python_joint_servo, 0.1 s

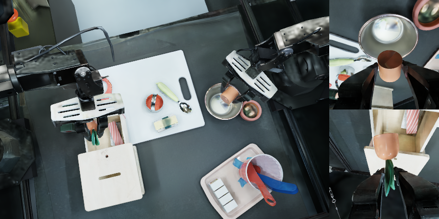R joints 7 4 13 -22 89 -80, 44 -152 179, 40 -21 -89, 2 97 -23, 14. L joints -5 -30 56 13 47 137, 18 229 108, 14 -27 -95, 87 49 -1, 35. Camera 156 -8 769, -21 7 -97, 26 96 1
right.servo_j([0.125, 0.067, 0.228, -0.376, 1.559, -1.402])
right.gripper.move(0.014)
left.servo_j([-0.082, -0.515, 0.982, 0.235, 0.816, 2.399])
left.gripper.move(0.035)

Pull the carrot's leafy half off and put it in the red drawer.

right.servo_j([0.128, 0.057, 0.234, -0.380, 1.551, -1.403])
right.gripper.move(0.000)
left.servo_j([-0.079, -0.489, 0.993, 0.227, 0.806, 2.390])
left.gripper.move(0.025)
